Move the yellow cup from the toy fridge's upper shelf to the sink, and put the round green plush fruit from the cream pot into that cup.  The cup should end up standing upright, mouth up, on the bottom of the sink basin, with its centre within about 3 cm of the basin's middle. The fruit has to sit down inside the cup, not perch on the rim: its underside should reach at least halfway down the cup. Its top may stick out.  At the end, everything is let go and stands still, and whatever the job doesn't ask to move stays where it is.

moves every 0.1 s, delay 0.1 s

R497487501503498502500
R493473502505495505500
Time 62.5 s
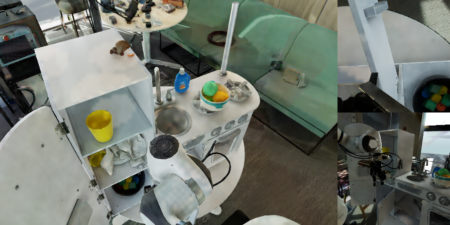C549 R495700335502599511408506461088e570607238

R488453504509492508500
R485437506512489511500
R482427506514487513500
R481423506515486513500
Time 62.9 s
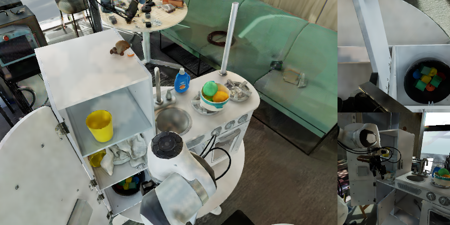C549 R491689337494598520410503456088e574610235

R479424507515485513500
R477425509515485513500
R473427512515485514500
R470429514514485514500
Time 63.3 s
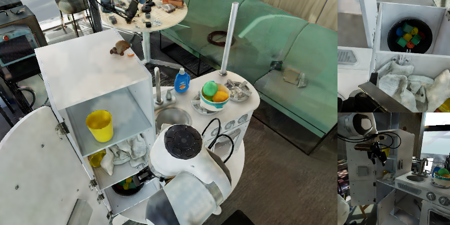C549 R485666339478592533417500444088e581614231

R465432517514485513500
R462433519514485513500
R457437521514485513500
R453440524513485513500
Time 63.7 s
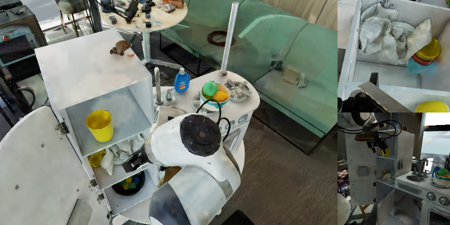C549 R476646343461581543425499434088e584614232

R453450525510487510500
R455458526507490507500
R467472520504493504500
R478483515502496502500
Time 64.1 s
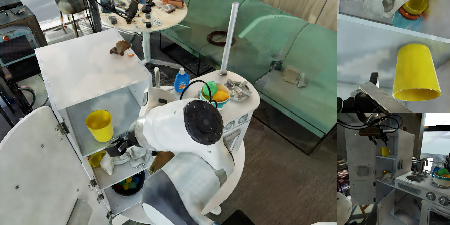C549 R464631348449572547433500426088e583611239

R487491509501497501500
R493494505
R495494503
R496494502
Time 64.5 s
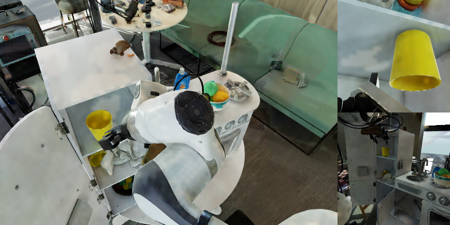C549 R461629351448571547434501425088e580609242

R496495502
R497498502
R498500502
hold
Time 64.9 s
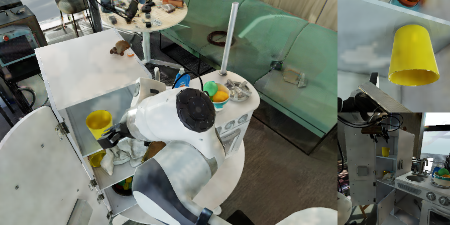C549 R460628351446571546435501424088e580608242

hold
hold
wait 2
R493509506
R484519513
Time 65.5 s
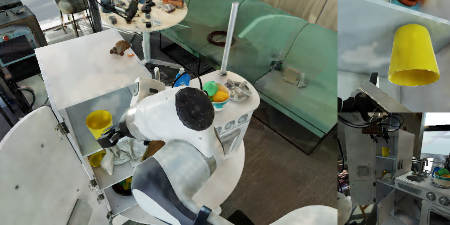C549 R460628352446570546435500424088e579608243

R476528520
R472533523
R476529519
R477522517
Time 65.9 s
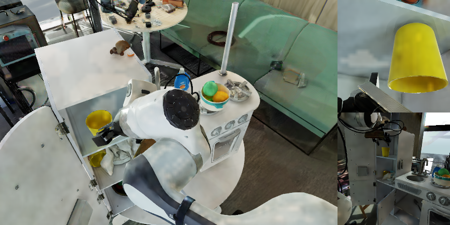C549 R454634357446570546435500424088e575605248

R480514514
R482508513
R483505511
R487503508
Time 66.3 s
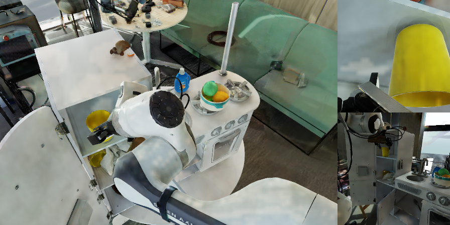C549 R449640362446571546435500424088e570603253

R488502507
R489501506
R490501505
R490501505
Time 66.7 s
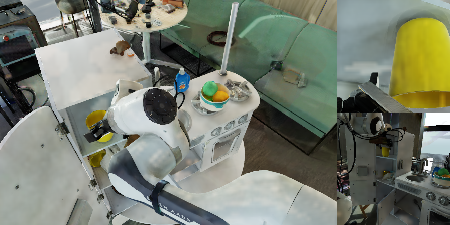C549 R446641364446571546435500424088e567602256

R490501506
R491501505
R493500504
R495500502
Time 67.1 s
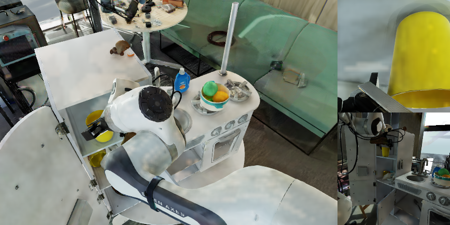C549 R443641366446571546435500424088e565601258

R497499500
R498499499
R498499499
hold
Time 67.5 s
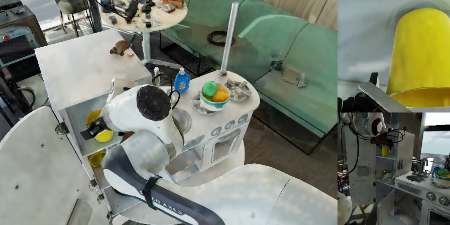C549 R442641366446571546436500423088e564601258

hold
R501501502
R502501502
hold
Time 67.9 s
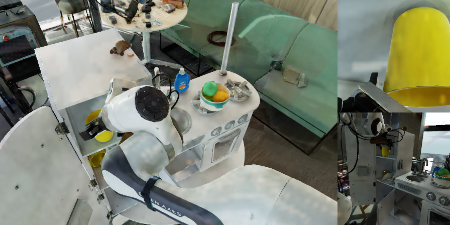C549 R442641366446571546436500423088e564601258

hold
hold
hold
hold
R500500500499500500460
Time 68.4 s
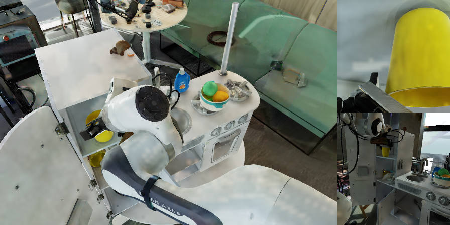C549 R442641366446571546435500424088e564601258

R500500500499500500460
R500500500499500500460
R500500500499500500460
R500500500499500500460
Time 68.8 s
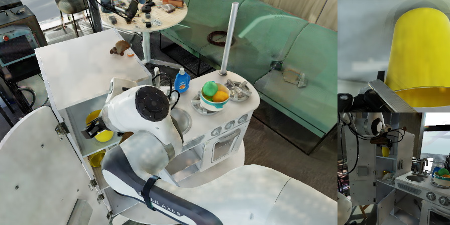C549 R442641366446571546435500424077e563601258

R500500500499500500460
hold
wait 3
R508491493
R515483487
